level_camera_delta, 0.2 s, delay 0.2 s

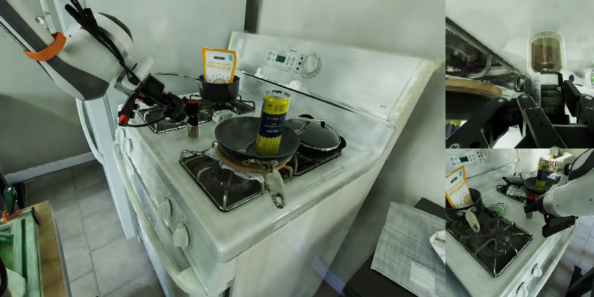R -82 273 605, 78 61 14, -18 1 98, 39. Camera 341, 2 53 85, 100 -4 0

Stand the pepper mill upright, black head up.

R500500500500500500527
